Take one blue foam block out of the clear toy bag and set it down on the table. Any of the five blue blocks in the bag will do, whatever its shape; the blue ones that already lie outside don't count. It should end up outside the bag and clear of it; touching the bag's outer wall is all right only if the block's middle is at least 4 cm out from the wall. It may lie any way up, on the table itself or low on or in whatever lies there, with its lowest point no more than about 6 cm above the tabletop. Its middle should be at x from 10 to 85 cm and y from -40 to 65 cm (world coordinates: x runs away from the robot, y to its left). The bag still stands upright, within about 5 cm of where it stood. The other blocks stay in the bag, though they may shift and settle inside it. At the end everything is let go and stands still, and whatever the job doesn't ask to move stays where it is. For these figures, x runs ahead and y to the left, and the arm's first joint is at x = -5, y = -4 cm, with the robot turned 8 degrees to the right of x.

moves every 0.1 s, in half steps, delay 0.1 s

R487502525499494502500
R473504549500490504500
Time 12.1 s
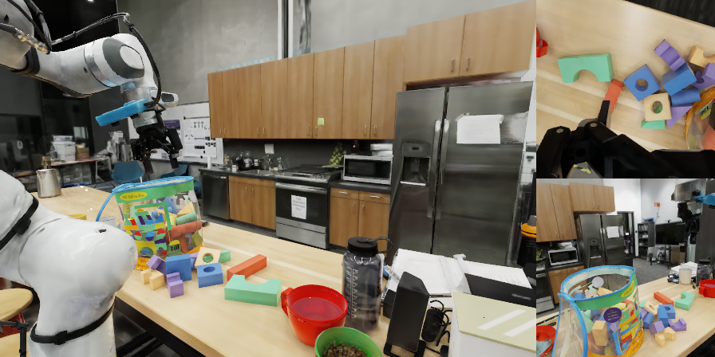C509 R431529428520598497409520536088e398476313

R448508595499482506500
R428510630498474510500
R415510655496470514500
R409512667494468517500
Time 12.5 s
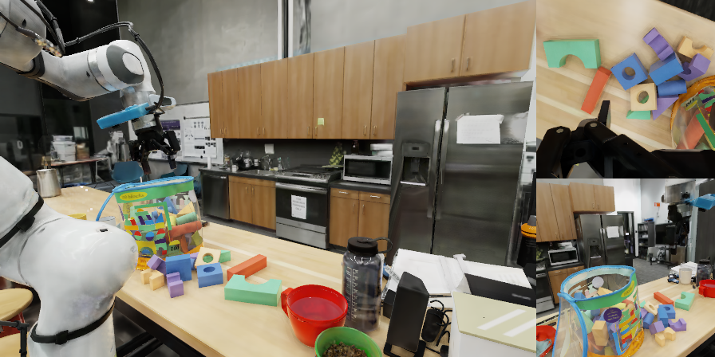C509 R425530439520598500406519528088e401472320

R409510674494466517500
R410510676494466519500
R410510676494466517500
R412508675494466517500
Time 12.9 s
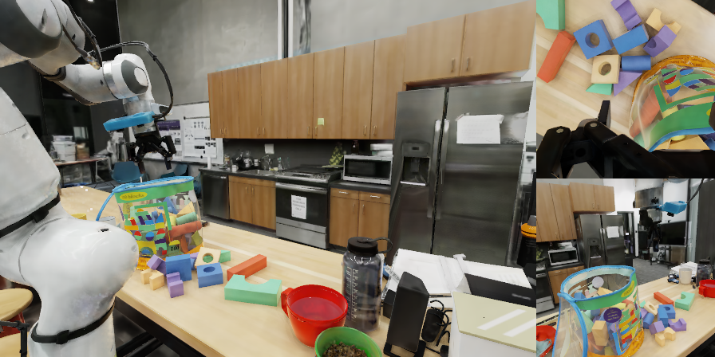C509 R412533461513599501402513512088e408467341

R416508677495466515500
R418506678496466514500
R418506678497466512500
R418508676494466513500
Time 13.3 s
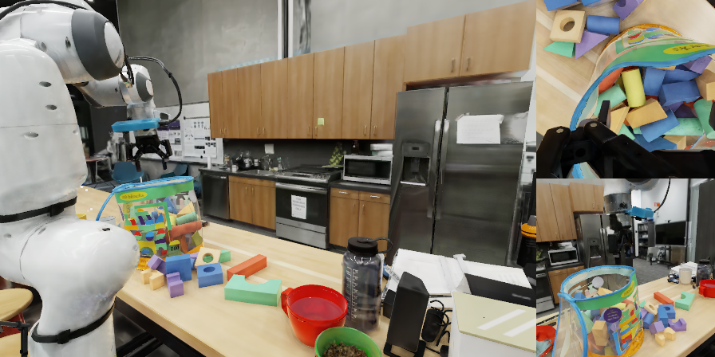C509 R399535484506600502400506496088e415467365

R432506647493472510500
R448504621493478510500
R471498579495486506500
R488492547497492503500
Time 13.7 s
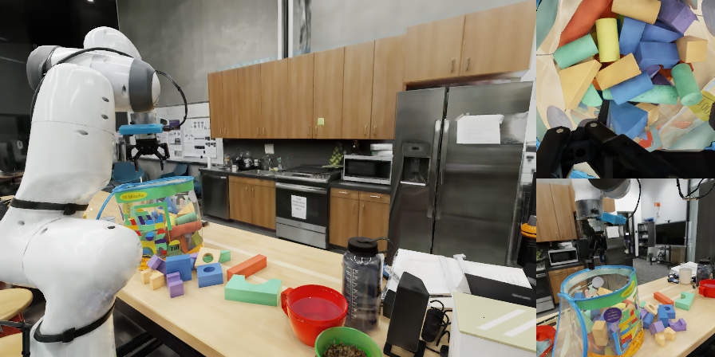C509 R388537504501600501401501483088e419475387

R498486523
R502484510
R504486502
R504490500
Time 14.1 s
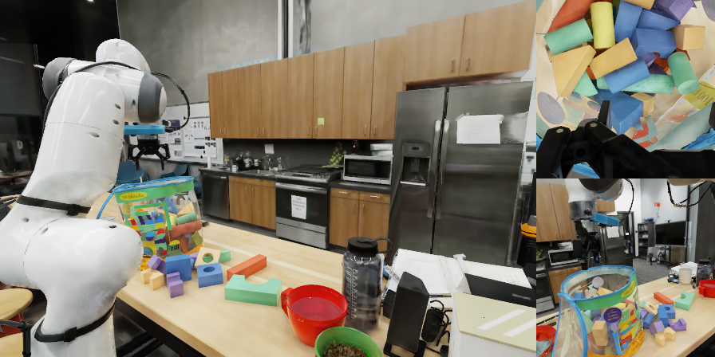C509 R387537509499600500402499481088e420479393

R504494502
hold
hold
hold
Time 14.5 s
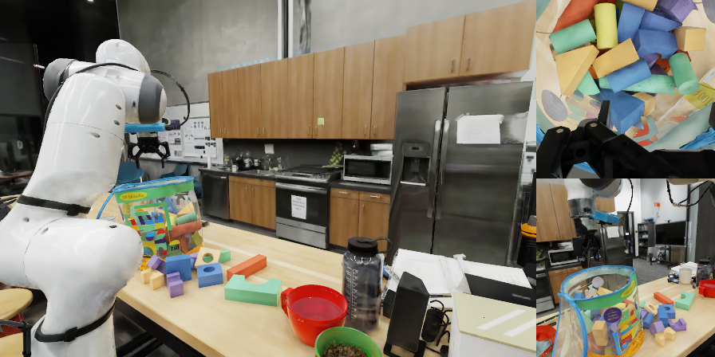C509 R387536509500600500402500480088e420480394

hold
hold
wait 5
R505526502502484496500
R509554509502470495500
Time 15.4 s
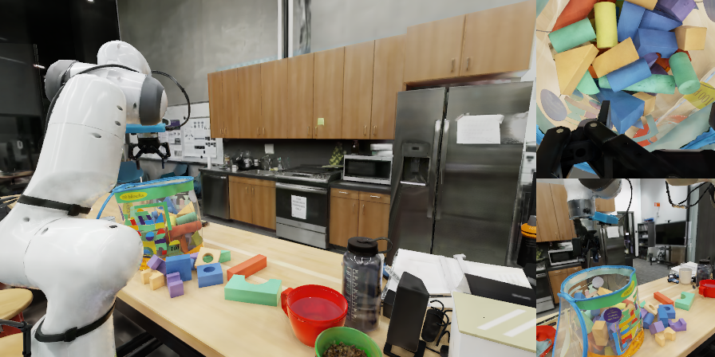C509 R387536509500600500402500479088e420480395

R512592517504452491500
R513622524507440490500
R515642524507440490500
R517650521507446490500
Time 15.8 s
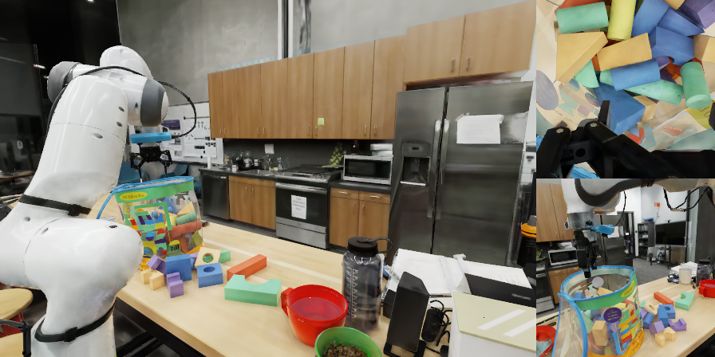C509 R389547512505600502410505457088e420481396

R517628512505464494500
R513604506505480498500
R511560500504492500500
R510528498
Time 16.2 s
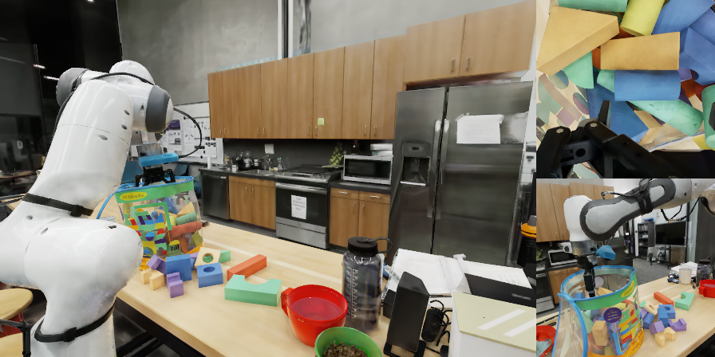C509 R390566514508600503420508441088e421483399

R508508497
R507502499
R508502497
R508502497
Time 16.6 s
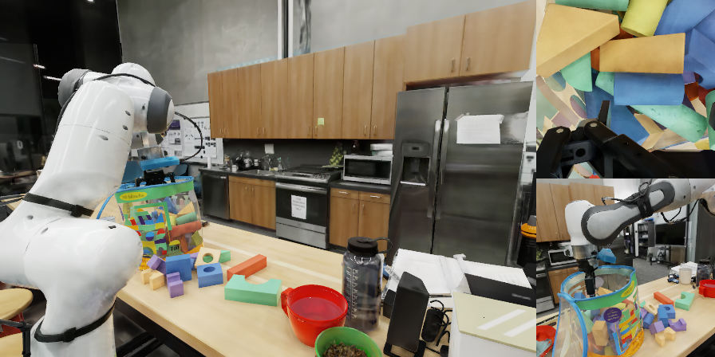C509 R390568515508600504420509441088e422484399

R507502494
R506500492
R503498493
R501496494
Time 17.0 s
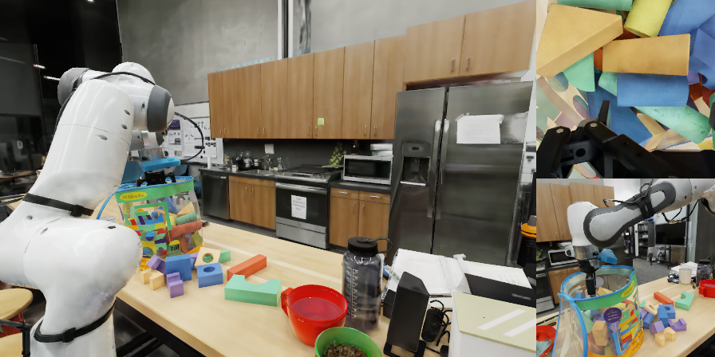C509 R391569515508600505420509441088e422483398

R499498497
hold
hold
hold
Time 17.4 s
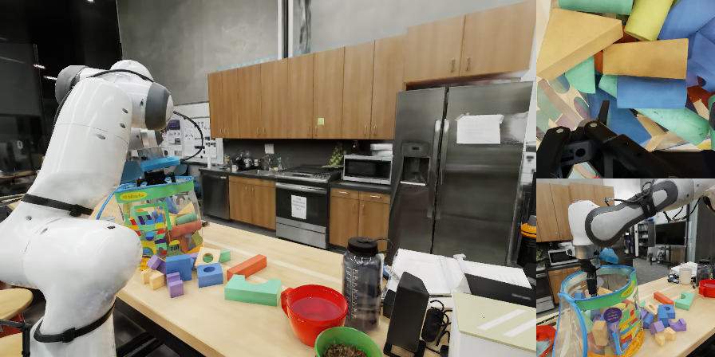C509 R392569514508599506420510441088e422482398

hold
R497502503
R497502503
R495502502
R495502502
R497502503
R497518507
R499536513
R501556513
R503568512
R508568510
R514562508
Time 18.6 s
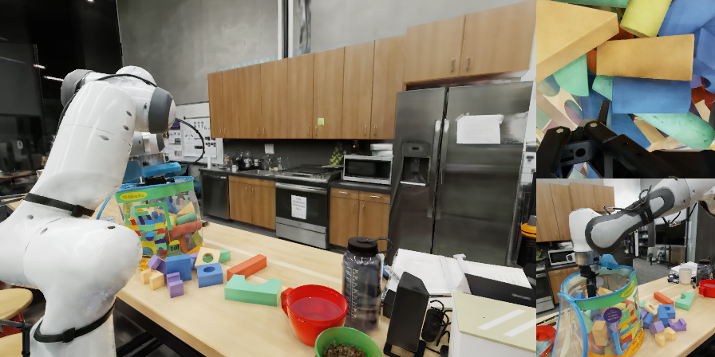C509 R391575515506600505420508440088e423484400

R514546508
R515534507502500495500
R513518506502500495500
R513510506502500495500
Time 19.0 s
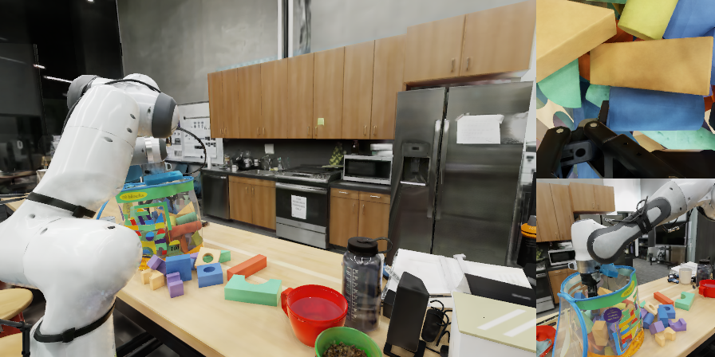C509 R391582515505600504420506440088e424486402

R513506506503502493460
R513506506503502493460
R512506503501502492460
R512506503501502494460
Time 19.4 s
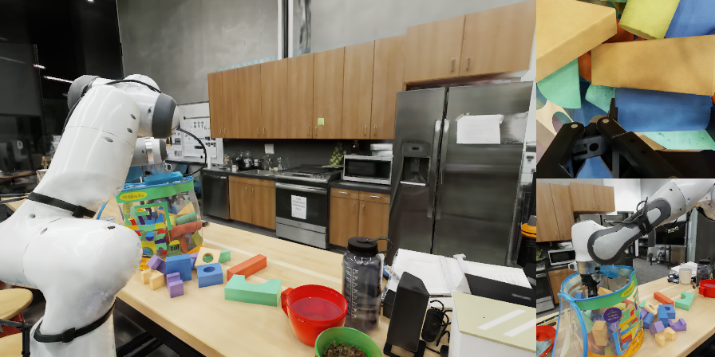C509 R391583515505600505420506440072e424486402

R512506503501502494460
R512506503501502494460
R510506502501502494460
R505504502
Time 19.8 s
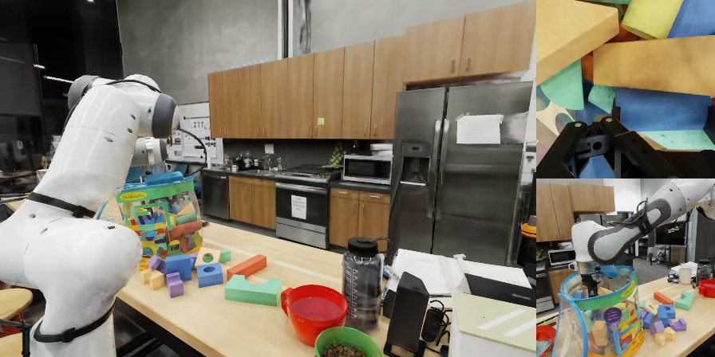C509 R392583516506600505420508440070e424486402

R502504501
hold
hold
hold
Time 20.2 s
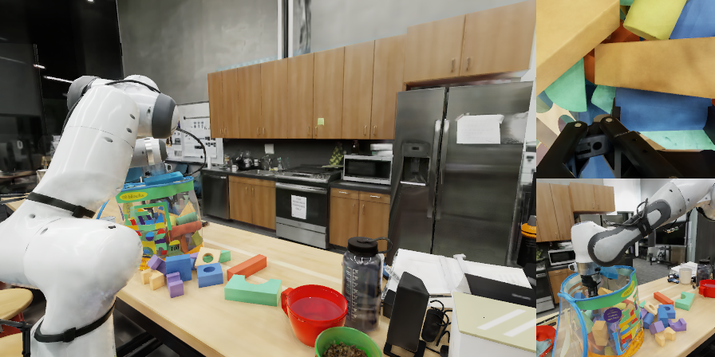C509 R392584516508600505420509441070e423486402

R498480499
R496462498
R495420496
R494382493
R493340492496498505490
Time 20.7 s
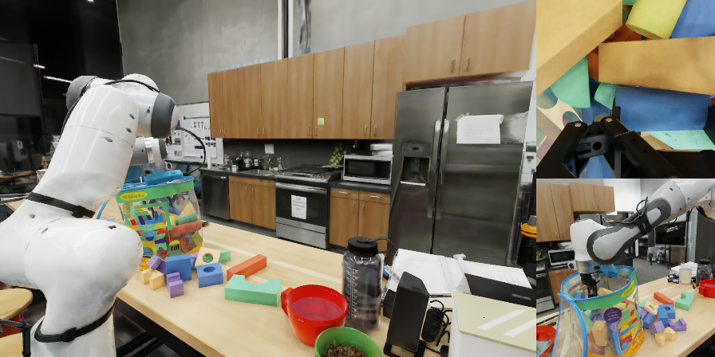C509 R393580516509599506420510441070e423486402

R490316489493498510490
R489306491491496516490
R488308492489496519490
R487336494489494519490
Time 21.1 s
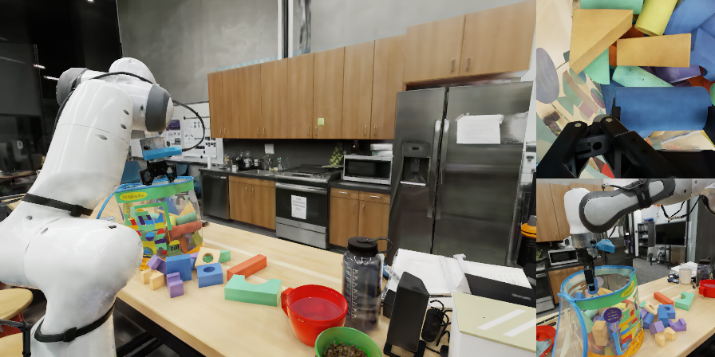C509 R394556516509600504419509442070e421483399

R486366498490494517490
R482418501493494516490
R478460505493492515490
R478490505493492515490
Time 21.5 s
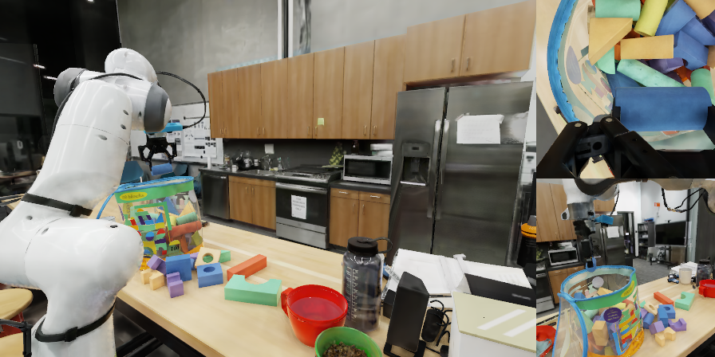C509 R395536515506600502418506443070e420483399

R479500504494492513490
R482498501494494513490
R483492499495494511490
R486488498498494510490
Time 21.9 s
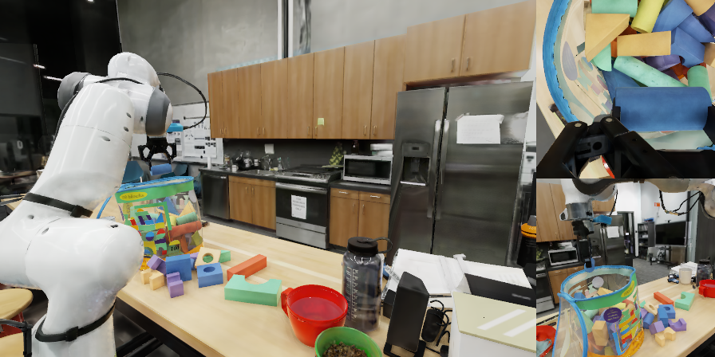C509 R394536516504600501419503442070e420485401

R490490498499496506490
R495496498
hold
R503502497
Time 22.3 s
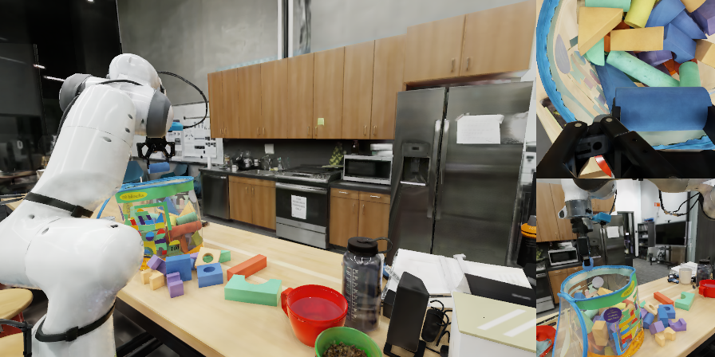C509 R392535516500600500420500440070e420486402

R505504498
R505502498
hold
hold
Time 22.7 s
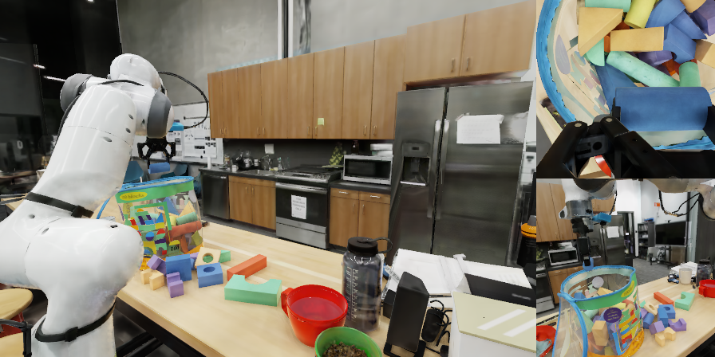C509 R392535516500600500420500440070e421486402

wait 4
R530502496
R560500494
R612496491
R653492488
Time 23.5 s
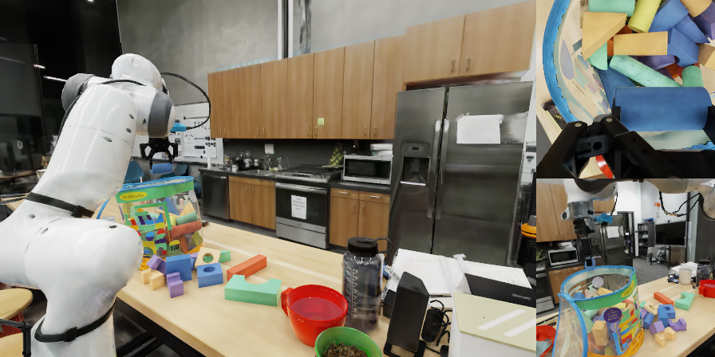C509 R396536516500600499420499440070e422485401

R676490485
R685490484
R681492483
R676494485
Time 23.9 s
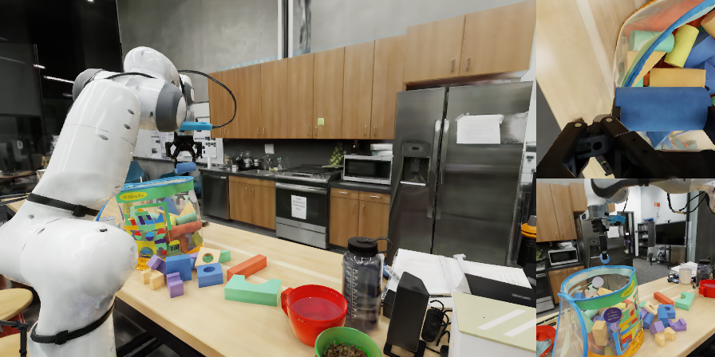C509 R423535514499600498420498440070e430483398

R671506485
R668518488
R656552489
R644582492
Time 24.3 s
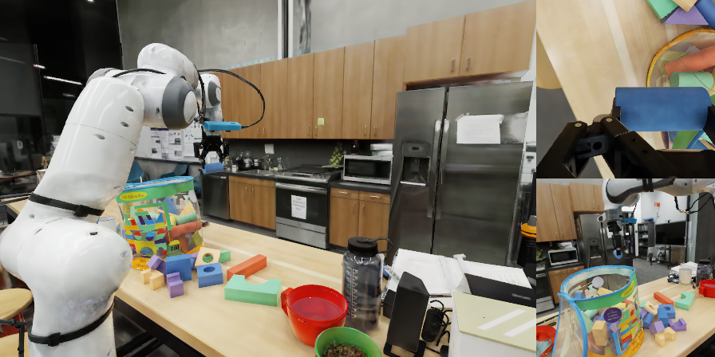C509 R450536512499600498420498441070e437483395

R616620495
R593646498
R570664501
R554670502
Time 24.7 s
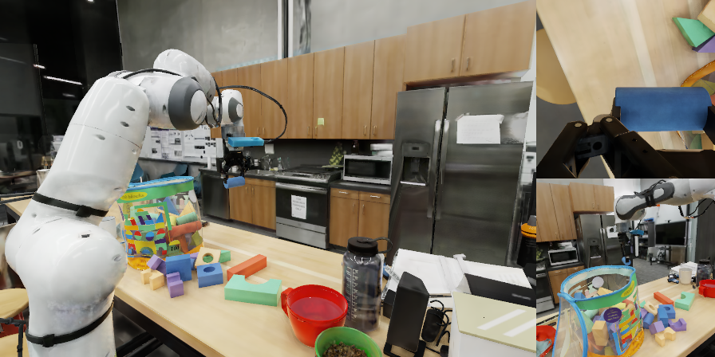C509 R469553510499600499419499441070e443484394

R539674502
R530674502
R518674504
R514674504502498495490
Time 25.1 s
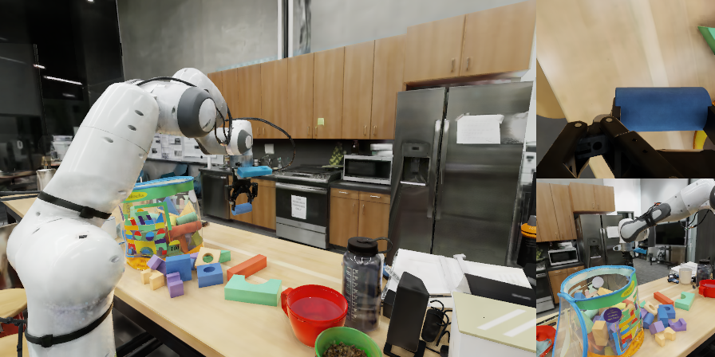C509 R474581510497600499419497441070e448488397

R510654507501496492490
R511634509501498492490
R510600511502498490490
R509576513502498490490
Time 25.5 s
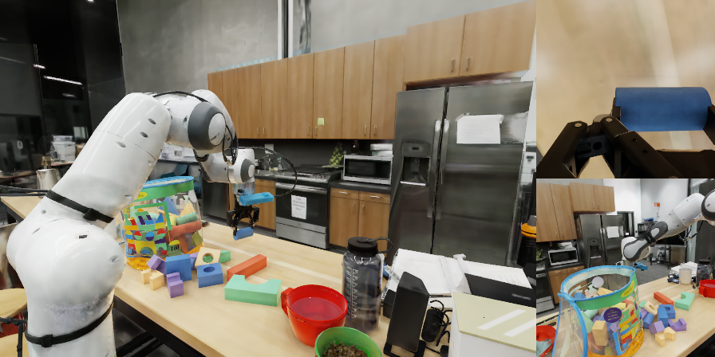C509 R474605509495600498420495441070e451494401

R509550515502498490490
R509534515502500490490
R509520513503500488490
R511514514503500488490
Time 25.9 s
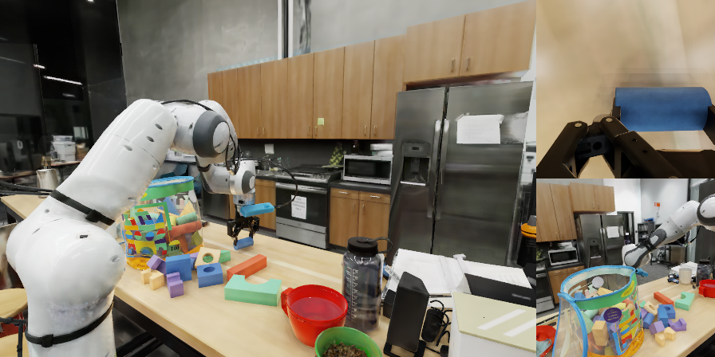C509 R474613509495600499420495440070e453498404

R509508513503500488490
R509506513502500490490
R508504510500500489490
R508504510500500489490
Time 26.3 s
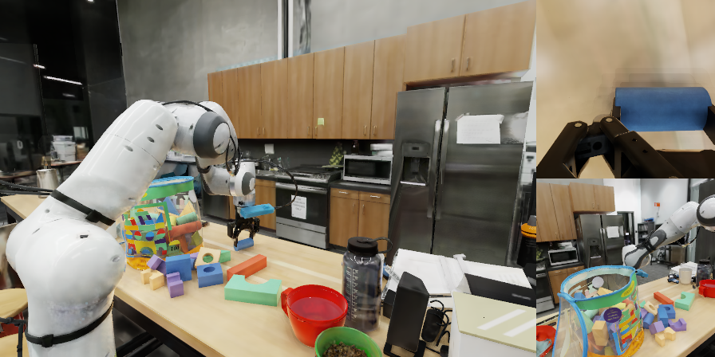C509 R475614509495600499420496440070e453498404

R508504510500500489490
R508504510500500489490
R506504511501500492490
R505502509
R504500506
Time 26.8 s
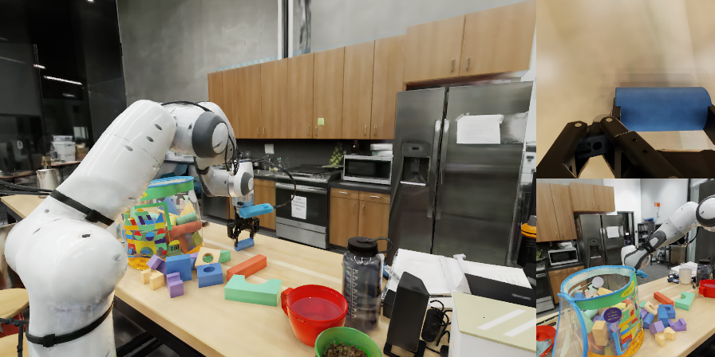C509 R475615510499600499420499440070e452498405

R505500504
R505500504
R504500502
hold
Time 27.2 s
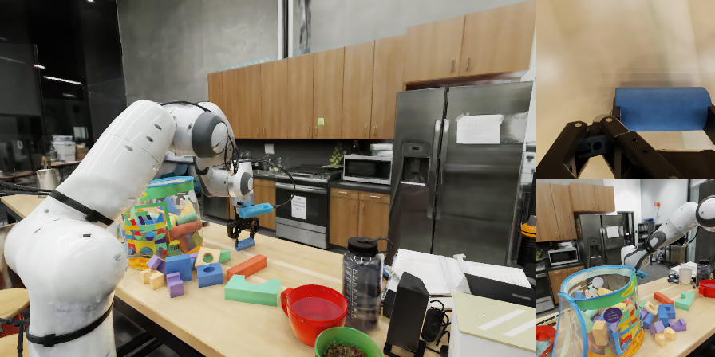C509 R475615510500600500420500440070e452498405

hold
hold
hold
R499496502500500500518
R499490502500500500518
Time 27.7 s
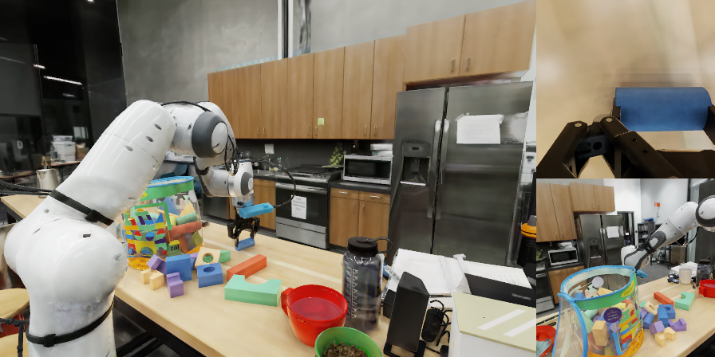C509 R476615510500600500420500440070e452498405

R499470502500500500518
R498452499500500500512
R497420497
R493392490
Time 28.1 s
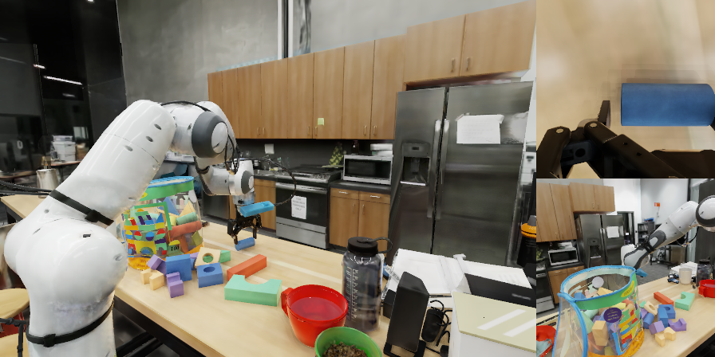C509 R477612512501600501420501441088e452498405

R489382486
R483384484496498505500
R480418480497498507500
R480454480496498509500
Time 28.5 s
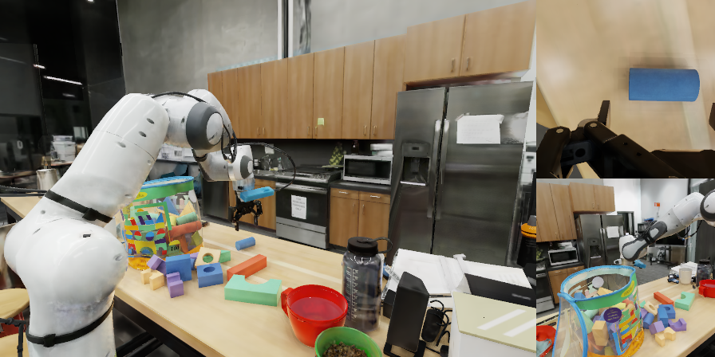C509 R478598513504600501420504441088e449494402

R480480480496498509500
R481494483496498509500
R481494483498498510500
R481494485498498510500
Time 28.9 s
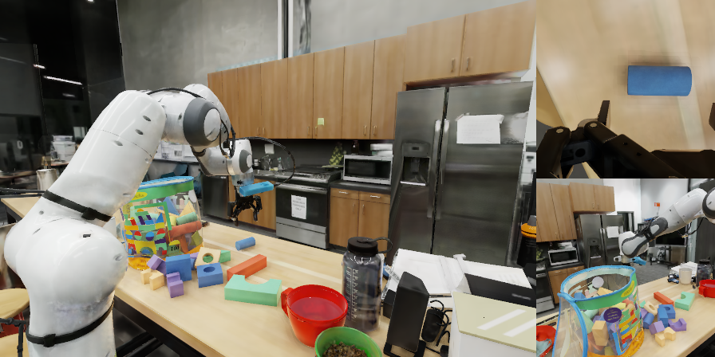C509 R478594512504600501419503441088e449492401

R484494486499498508500
R490494489
R493494490
R497494492
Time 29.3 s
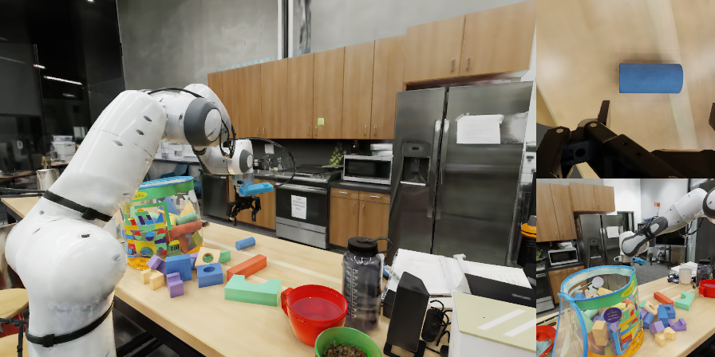C509 R476594511500600500420500440088e449492400

R497496492
R499498493
R500498496
hold
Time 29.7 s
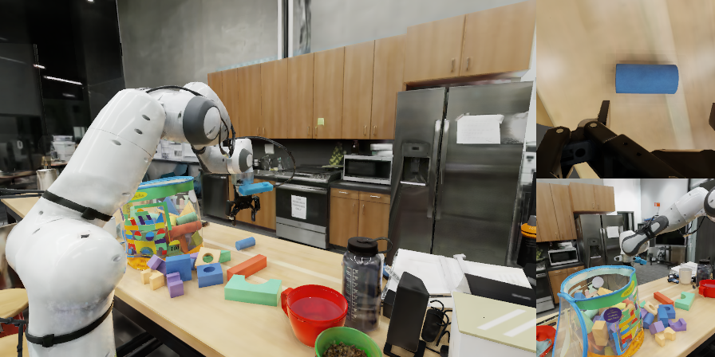C509 R476594510500600500420500440088e449491400

hold
hold
R501502503
R501502503
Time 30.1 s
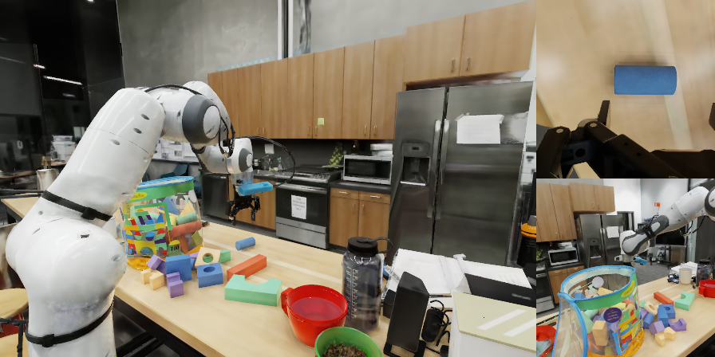C509 R476593510500600499420500440088e449491399

R500502504
R500502504
R500502504
R500502504
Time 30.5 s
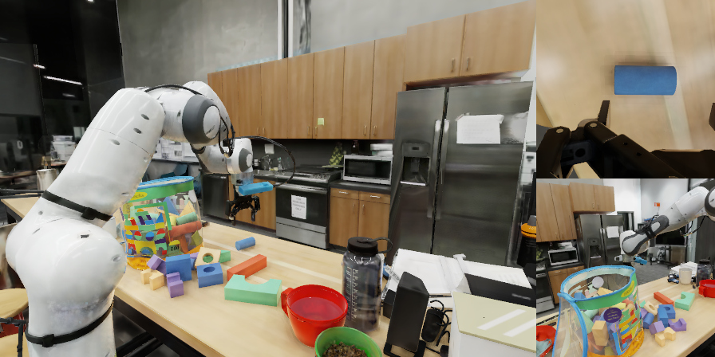C509 R476593510500600499420500440088e449491399

R500502504
R500502504
R500502504
hold
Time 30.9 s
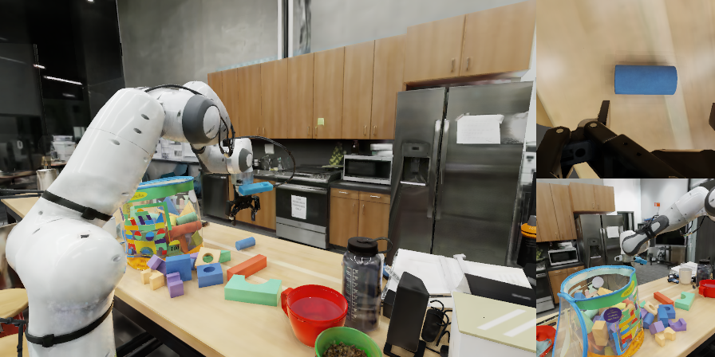C509 R476593510500600500420500440088e449491399

hold
hold
hold
hold
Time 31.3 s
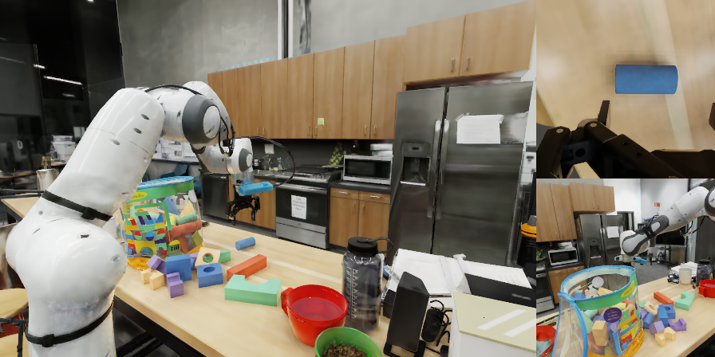C509 R476593510500600500420500440088e449491399

done
